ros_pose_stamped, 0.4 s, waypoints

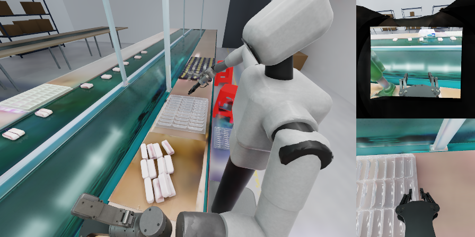R 358 -672 74, 64 -1 -77, -1 -100 1, 28. L 528 415 200, 96 11 -26, 11 -99 0, 72. Camera 212 481 684, 17 -77 -62, -98 -21 0
right_pose: {position: {x: 0.3580, y: -0.6716, z: 0.0737}, orientation: {x: 0.940, y: -0.004, z: 0.340, w: 0.004}}
right_gripper: {position: 0.0276}
left_pose: {position: {x: 0.5279, y: 0.4149, z: 0.1996}, orientation: {x: -0.794, y: -0.045, z: -0.606, w: 0.036}}
left_gripper: {position: 0.0724}

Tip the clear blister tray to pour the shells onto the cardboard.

right_pose: {position: {x: 0.3600, y: -0.6711, z: 0.1097}, orientation: {x: 0.940, y: 0.000, z: 0.341, w: 0.002}}
right_gripper: {position: 0.0720}
left_pose: {position: {x: 0.5275, y: 0.4138, z: 0.1989}, orientation: {x: -0.794, y: -0.044, z: -0.606, w: 0.035}}
